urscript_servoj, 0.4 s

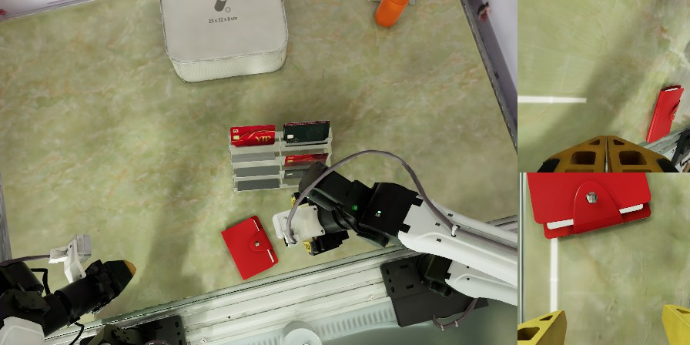R joints 47 78 39 -31 -17 -43, 149 -71 63, -1 44 -90, 100 5 2, 62. L joints 33 65 26 -62 40 17, 142 271 66, 24 -60 -76, 29 -70 65, 0. Camera 144 17 808, 16 -4 -99, -23 -97 0
servoj([0.8266, 1.3621, 0.6858, -0.5436, -0.3021, -0.7431]) # right
rq_move(85) # right
servoj([0.5756, 1.1301, 0.4622, -1.0892, 0.6957, 0.2959]) # left
rq_move(255) # left

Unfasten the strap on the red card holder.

servoj([0.8637, 1.4639, 0.7624, -0.5477, -0.3604, -0.8285]) # right
rq_move(86) # right
servoj([0.5776, 1.1301, 0.4622, -1.1034, 0.7015, 0.3019]) # left
